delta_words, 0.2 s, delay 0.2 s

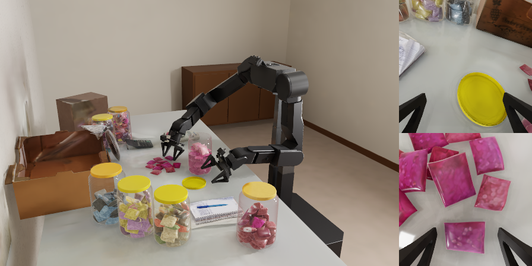R -164 794 1802, -31 88 -35, -74 1 67, 79. L 41 741 1485, -86 38 -35, -46 -27 85, 99. Camera 809, 0 34 94, 100 0 0

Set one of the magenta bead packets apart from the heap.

R right 2 down 5 tipaway 1 close 9
